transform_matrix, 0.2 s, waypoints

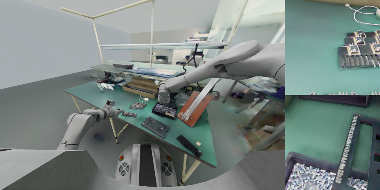R 450 -193 89, 58 -22 -78, -24 -97 9, 33. L 345 231 82, 81 -24 -54, -28 -96 1, 33. Base. Camera -239 24 582, 87 0 -50, 0 -100 0
right matrix: 0.777 -0.243 0.581 0.450 -0.139 -0.966 -0.217 -0.193 0.614 0.088 -0.784 0.089; gripper: 0.033
left matrix: 0.523 -0.276 0.806 0.345 -0.144 -0.961 -0.236 0.231 0.840 0.008 -0.542 0.082; gripper: 0.033
base: 0.000 0.000 0.000

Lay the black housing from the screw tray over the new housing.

right matrix: 0.752 -0.297 0.588 0.461 -0.188 -0.952 -0.241 -0.199 0.631 0.071 -0.772 0.087; gripper: 0.034
left matrix: 0.524 -0.276 0.806 0.344 -0.148 -0.961 -0.232 0.233 0.839 0.002 -0.544 0.081; gripper: 0.034
base: 0.000 0.000 -0.001
